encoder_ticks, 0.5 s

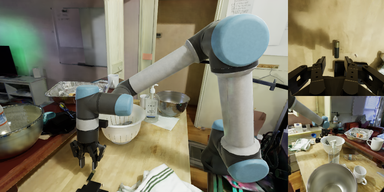R joints -172 -71 105 -125 -80 95, 535 256 72, -1 17 -98, -100 -6 0, 40. Camera 247 613 529, 20 -91 -37, -97 -23 4
94,1240,3247,624,1138,3125,40

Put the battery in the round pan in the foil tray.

94,1244,3253,615,1138,3122,40
